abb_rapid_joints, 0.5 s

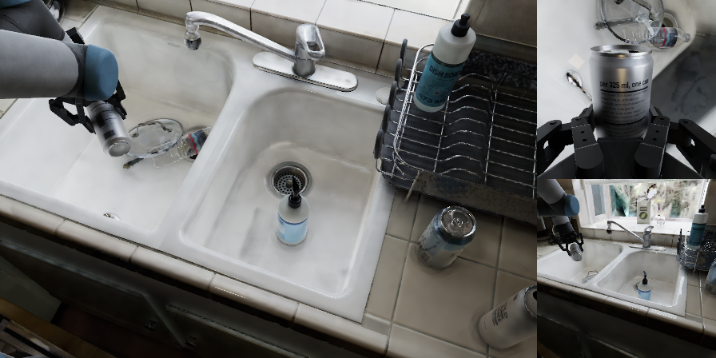R joints -171 -69 116 -136 -105 -36, 499 155 48, 3 -25 -97, 72 -67 20, 53. Camera 65 -348 758, 49 18 -85, 34 -94 0
MoveAbsJ [-170.5,-68.9,115.6,-135.9,-105.0,-36.4], vmax, fine, tool0;
g_MoveTo 53.1;

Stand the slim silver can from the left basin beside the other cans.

MoveAbsJ [-184.3,-78.5,134.8,-164.2,-114.5,-30.7], vmax, fine, tool0;
g_MoveTo 52.8;
